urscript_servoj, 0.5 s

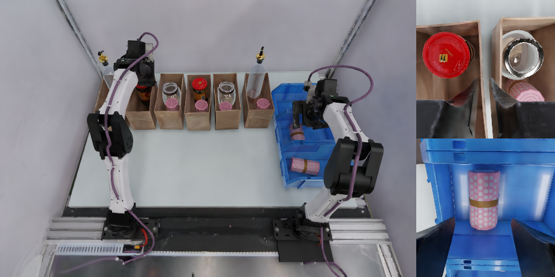R joints -9 97 75 -41 -5 -8, 378 -354 119, 46 1 -89, 1 -100 -1, 77. L joints -5 129 127 -48 -1 -2, 563 270 171, 64 -3 -76, -2 -100 2, 15. Camera -170 7 951, 51 2 -86, 1 -100 -2
servoj([-0.1620, 1.6897, 1.3103, -0.7222, -0.0847, -0.1387]) # right
rq_move(32) # right
servoj([-0.0791, 2.2553, 2.2101, -0.8293, -0.0201, -0.0429]) # left
rq_move(212) # left

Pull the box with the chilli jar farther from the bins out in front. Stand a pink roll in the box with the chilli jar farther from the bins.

rq_move(31) # right
servoj([-0.0867, 2.2644, 2.1965, -0.8109, -0.0583, -0.0732]) # left
rq_move(214) # left
